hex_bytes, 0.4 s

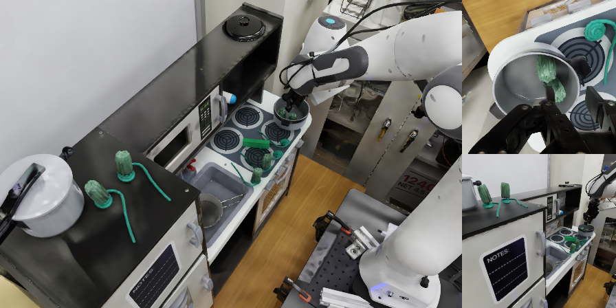R 206 847 813, -12 99 11, -81 -3 -58, 38. Camera 964, 0 81 59, 100 0 0

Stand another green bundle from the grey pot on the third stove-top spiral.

8037B788983383D8D2904
